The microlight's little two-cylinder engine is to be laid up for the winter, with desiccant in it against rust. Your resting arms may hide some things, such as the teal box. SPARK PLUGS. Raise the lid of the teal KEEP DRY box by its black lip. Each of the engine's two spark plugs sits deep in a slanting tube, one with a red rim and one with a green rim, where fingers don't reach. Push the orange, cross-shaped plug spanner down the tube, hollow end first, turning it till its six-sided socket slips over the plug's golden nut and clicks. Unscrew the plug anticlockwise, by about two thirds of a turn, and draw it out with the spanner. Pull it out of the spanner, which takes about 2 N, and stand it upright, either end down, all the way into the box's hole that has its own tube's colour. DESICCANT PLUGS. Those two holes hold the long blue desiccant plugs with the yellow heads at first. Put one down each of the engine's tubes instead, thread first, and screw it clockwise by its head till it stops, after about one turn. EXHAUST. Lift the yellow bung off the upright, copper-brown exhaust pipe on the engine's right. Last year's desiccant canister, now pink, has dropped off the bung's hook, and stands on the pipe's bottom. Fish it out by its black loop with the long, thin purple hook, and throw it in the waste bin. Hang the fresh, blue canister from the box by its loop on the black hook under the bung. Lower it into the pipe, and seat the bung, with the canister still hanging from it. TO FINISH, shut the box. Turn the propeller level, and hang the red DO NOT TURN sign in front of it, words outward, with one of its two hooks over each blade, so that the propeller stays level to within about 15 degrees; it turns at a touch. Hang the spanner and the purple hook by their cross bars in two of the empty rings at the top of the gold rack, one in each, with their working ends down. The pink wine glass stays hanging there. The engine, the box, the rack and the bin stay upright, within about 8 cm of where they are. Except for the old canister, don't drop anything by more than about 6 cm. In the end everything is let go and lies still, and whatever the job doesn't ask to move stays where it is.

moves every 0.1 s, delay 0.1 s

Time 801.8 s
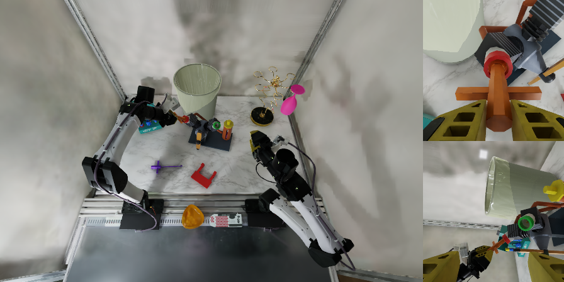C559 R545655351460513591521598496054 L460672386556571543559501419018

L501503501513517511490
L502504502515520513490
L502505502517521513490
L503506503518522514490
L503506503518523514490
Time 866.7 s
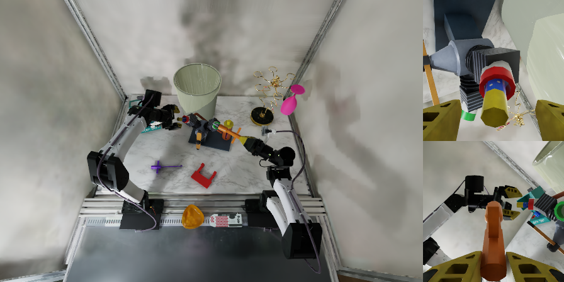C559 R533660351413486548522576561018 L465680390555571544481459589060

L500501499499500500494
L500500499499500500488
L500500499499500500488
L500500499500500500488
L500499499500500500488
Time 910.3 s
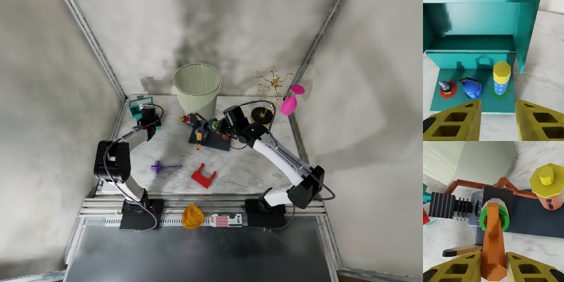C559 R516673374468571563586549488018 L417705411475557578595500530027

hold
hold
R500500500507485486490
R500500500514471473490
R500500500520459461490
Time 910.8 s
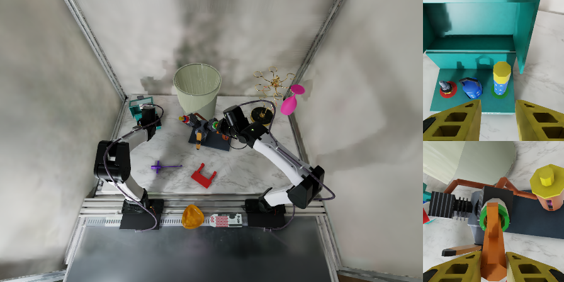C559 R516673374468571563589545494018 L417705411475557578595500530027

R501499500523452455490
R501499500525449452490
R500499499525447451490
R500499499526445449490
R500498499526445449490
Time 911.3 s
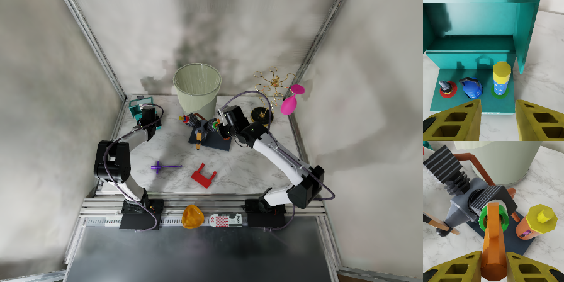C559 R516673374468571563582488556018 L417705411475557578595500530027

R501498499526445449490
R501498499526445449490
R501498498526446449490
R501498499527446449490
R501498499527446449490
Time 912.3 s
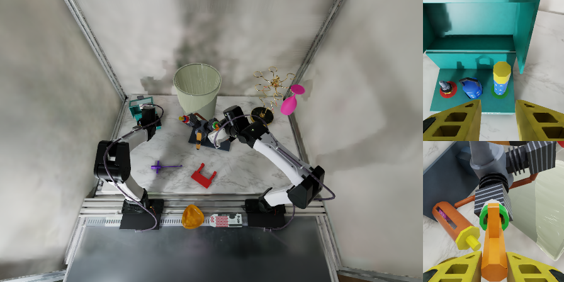C559 R516673374468572562436436541020 L417705411475557578595500530027

R500498499508486487519
R502500498504493492500
R502501497502496494500
R503501496501497495500
R503501496493514511500
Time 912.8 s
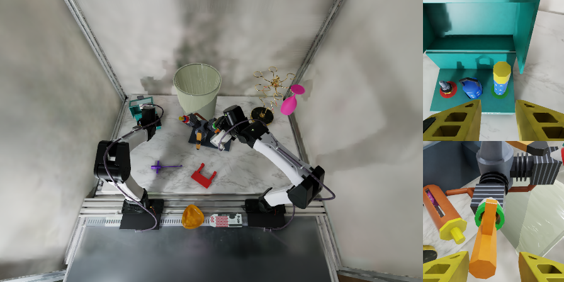C559 R516672375467570563426440529039 L417705411475557578595500530027

R504501497485531527500
R504502497478545540500
R503501497474552547500
R503501497473556550500
R503501497472558552500
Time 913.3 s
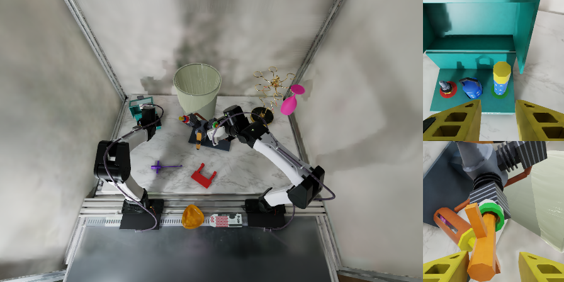C559 R516672375467570563474429566039 L417705411475557578595500530027

R503501497471559553500
R503501497471559553500
R503501497471559554500
R503502497471559554500
R503502497471559554500
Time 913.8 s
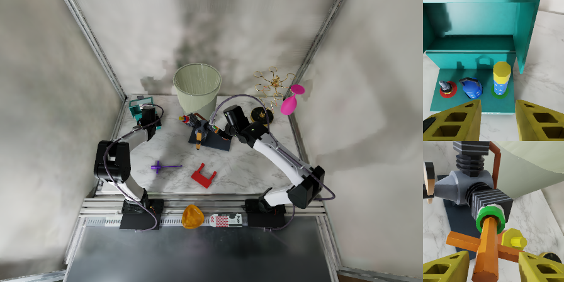C559 R516672375468570563561464571039 L417705411475557578595500530027

R502502497471559554500
R503502497471559554500
R503502497471559554500
R503502497471559554500
R503502497471559554500
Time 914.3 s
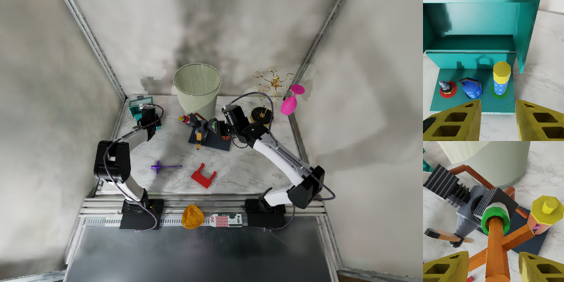C559 R516672375468570563595525521039 L417705411475557578595500530027

R503502497471558554500
R503502497471558554500
R502502497471558554500
R502502496471558554500
R502502496478543539500
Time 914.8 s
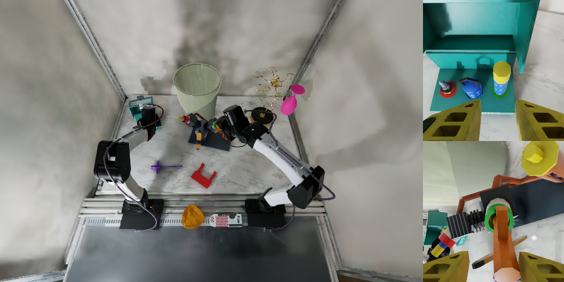C559 R516672375468570563544571444039 L417705411475557578595500530027

R502502496486527525500
R503502497492515513500
R503502497495509507500
R503502496496505504500
R503502496497504502500
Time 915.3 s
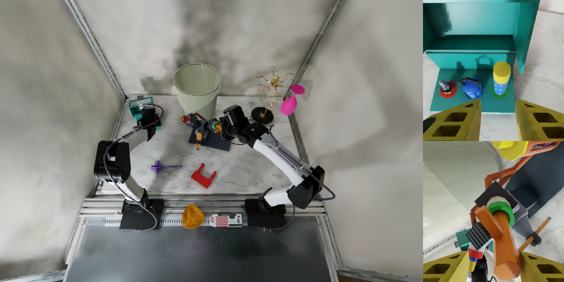C559 R516672375468570564516570431039 L417705411475557578595500530027

R502502496498502501500
R503502496
R503502497
R503503497
R503503497
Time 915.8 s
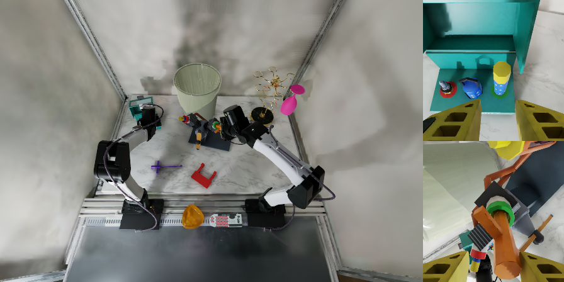C559 R516672375468570563512570429039 L417705411475557578595500530027

R503503497
R502503498
R501504499
R501504499
R500504500
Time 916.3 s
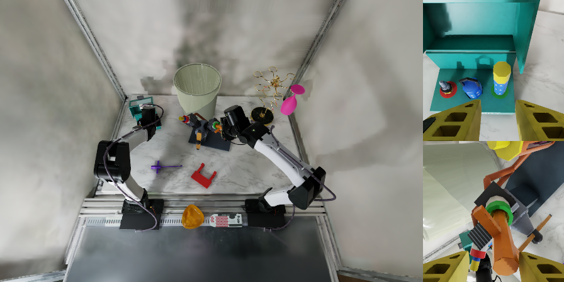C559 R516672374468570563512569429039 L417705411475557578595500530027

R500504500
R500503500
hold
hold
hold
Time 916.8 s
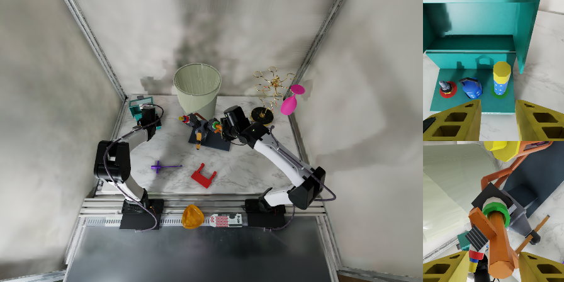C559 R517673374468571563512569429039 L417705411475557578595500530027

hold
R500500501500500500461
R500500501500500500461
R500500501500500500482
R499500501500500500482
R499500500500500500482
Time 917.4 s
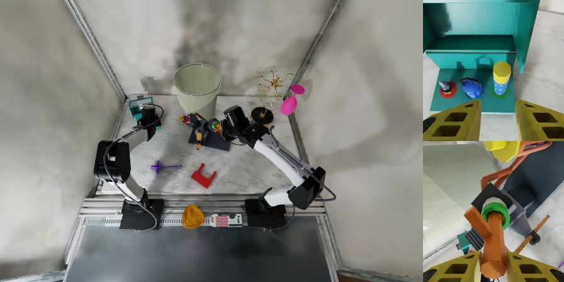C559 R517673374468571563512569428018 L417705411475557578595500530027

R500500500508484485490
R500499501515468470490
R500499501521456459490
R500499500524449452490
R500499500526446449490
R501499501527444448490
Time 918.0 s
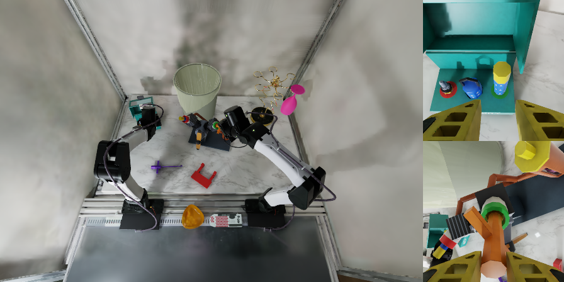C559 R517673374468571563562566457018 L417705411475557578595500530027

R501499501527444447490
R501499501527443446490
R500499501528443446490
R501499502528443446490
R501499502520459460490
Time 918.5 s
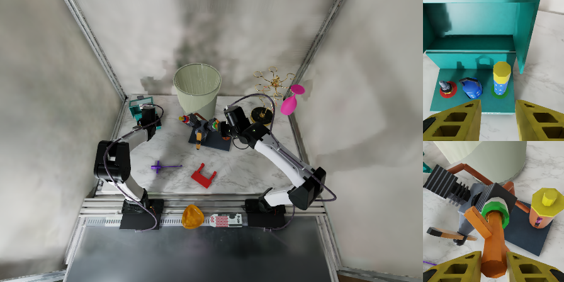C559 R517672373467571562594517530018 L417705411475557578595500530027

R501499502513475475490
R501499503507487487490
R501499503504494493490
R500499503502497496490
R499499502501499498490
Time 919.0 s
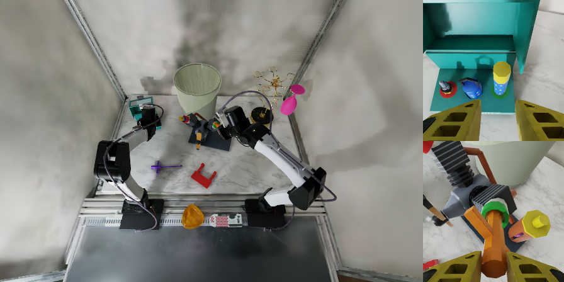C559 R517672373467571562581488557018 L417705411475557578595500530027

R500499502
R500499503
R501499503501501499518
R501499503501501499518
R500499503500501500516
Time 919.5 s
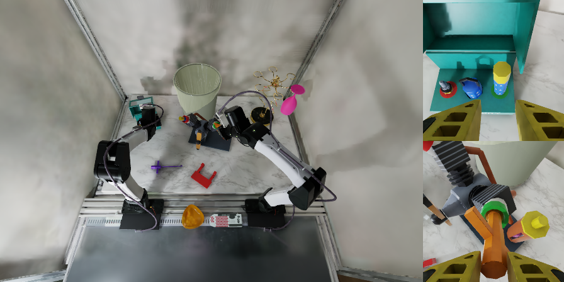C559 R517672373468571563581486557027 L417705411475557578595500530027

R499499502
R498499501
R497498501
R501489494
R505482488
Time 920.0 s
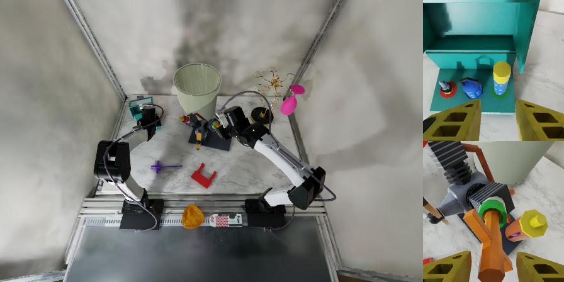C559 R517673373469572562581485557035 L417705411475557578595500530027

R501463490509499507500
R496447493517498514500
R498452490523496518500
R500462490526495520500
R502480489526495519500
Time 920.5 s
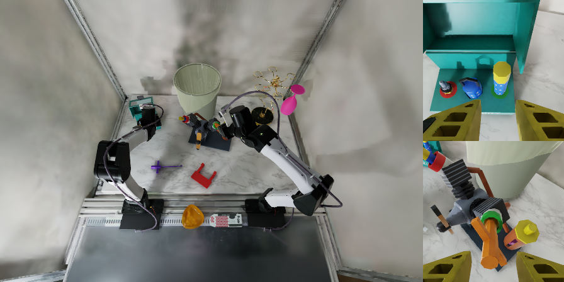C559 R519663370463561570581485556035 L417705411475557578595500530027

R498484492527494520500
R496481495529493521500
R496476495530492522500
R495472494531492523500
R496470493532492524500
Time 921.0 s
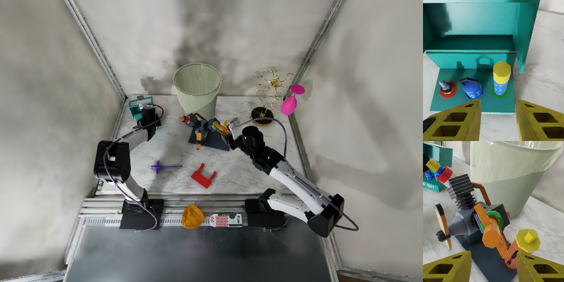C559 R522668366452536580581485556035 L417705411475557578595500530027

R498471493532492524500
R500471492533492524500
R502487495527493519500
R503504496522495514500
R501498496517496510500
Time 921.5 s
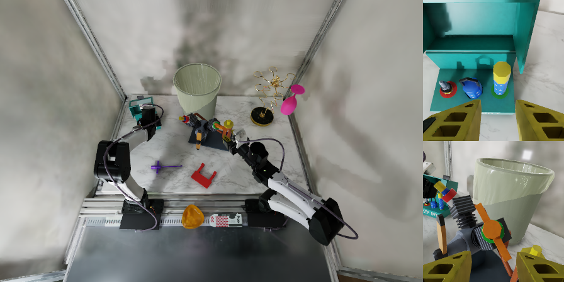C559 R523673366445507583582486556035 L417705411475557578595500530027

R498486495514496508500
R498474494513496508500
R499473493512496507500
R499481493509496505500
R500486493507496504500
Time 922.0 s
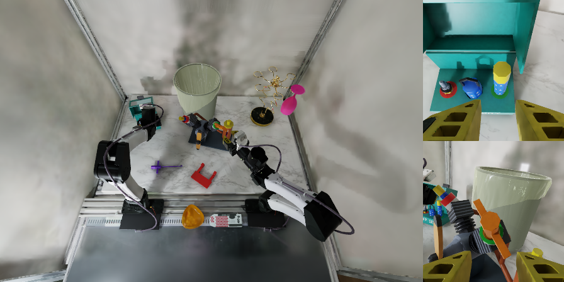C559 R523674366444497583582486556035 L417705411475557578595500530027

R500490494505497503500
R500492495504498502500
R500494497503499502500
R500497498
hold
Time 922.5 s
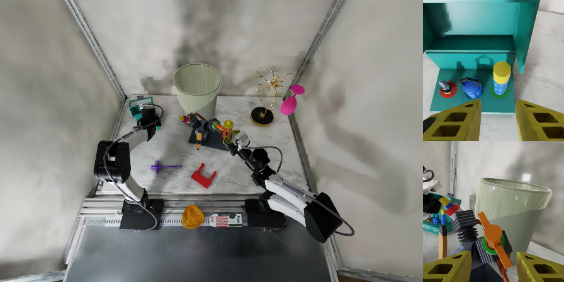C559 R523671365442492581581485557035 L417705411475557578595500530027

hold
hold
R497502503497505506500 L499505507
R494503507496509512500 L498509514
R492505512494514517500 L498513521500501500500
R495504516493516519500 L498515525
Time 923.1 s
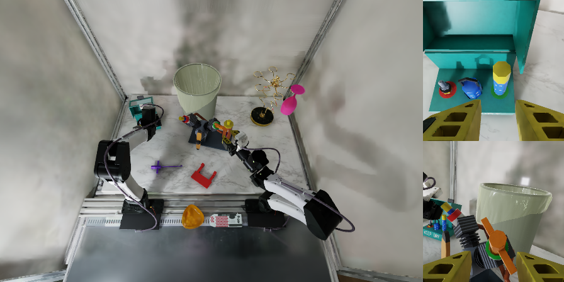C559 R520671364443488582582489556035 L417706412475557578595501530027

R502500515495516517500 L497508522
R506490515498513515500 L496501520503501500500
R505485515500510513500 L496498518504501500500
R501488515499507510500 L497500518503501500500
R498488513500505508500 L497502516
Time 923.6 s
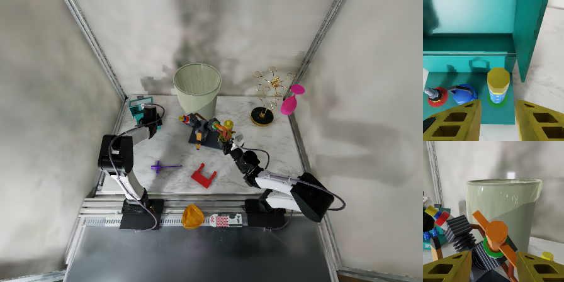C559 R519675369456488589589502545035 L417710416476558578595500530027

R497489512500504506500 L497502515
R497491512500504505500 L496502515
R496492514499503504500 L496502516
R496492514499503504500 L496503516
R497493511499503504500 L497502514
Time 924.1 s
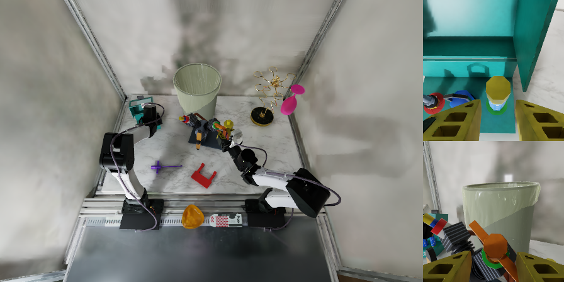C559 R517673371457486589590504544035 L416711418476558578595500530027

R498495508499502503500 L498501511
R499497507499502503500 L498500510
R499496507499502503500 L497500510
R500497507499502503500 L497500510
R500497506499502502500 L497500509
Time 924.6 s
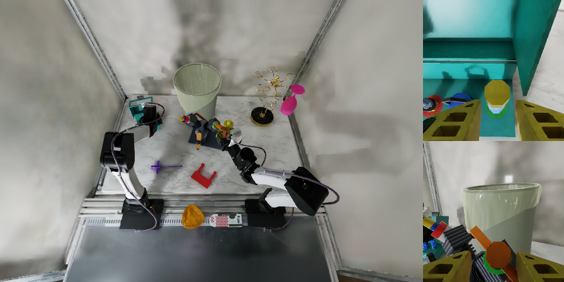C559 R516672372457486589590505544035 L416712419476558578596500530027

R501498504 L498500508
R502499503 L500500505
R501501502 L501500503
R501503501
R500503501
